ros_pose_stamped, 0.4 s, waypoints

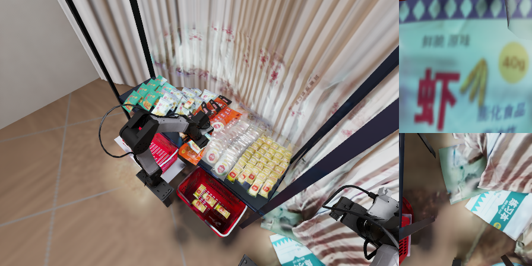R 275 -354 306, 45 1 -89, -1 -100 -1, 94. L 329 273 44, 35 -5 -93, -17 -98 -1, 69. Camera -85 -67 867, 45 38 -81, 65 -76 0
right_pose: {position: {x: 0.2747, y: -0.3540, z: 0.3059}, orientation: {x: -0.973, y: 0.009, z: -0.232, w: 0.005}}
right_gripper: {position: 0.0940}
left_pose: {position: {x: 0.3293, y: 0.2732, z: 0.0442}, orientation: {x: 0.980, y: -0.087, z: 0.180, w: 0.012}}
left_gripper: {position: 0.0695}

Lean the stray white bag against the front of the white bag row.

right_pose: {position: {x: 0.2746, y: -0.3540, z: 0.3060}, orientation: {x: -0.973, y: 0.009, z: -0.232, w: 0.005}}
left_pose: {position: {x: 0.3274, y: 0.2742, z: 0.0947}, orientation: {x: 0.962, y: -0.086, z: 0.259, w: 0.012}}
left_gripper: {position: 0.0665}
